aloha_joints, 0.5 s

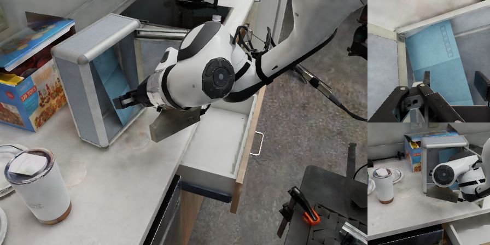R joints -19 32 28 -103 -117 159 123, 774 99 311, 81 -10 -58, 21 97 13, 62. Camera 290 518 808, 43 -59 -68, -81 -59 0
[-0.325, 0.556, 0.487, -1.792, -2.042, 2.776, 2.145, 0.71]

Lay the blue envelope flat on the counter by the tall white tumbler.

[-0.293, 0.731, 0.471, -1.578, -2.009, 2.780, 2.122, 0.70]
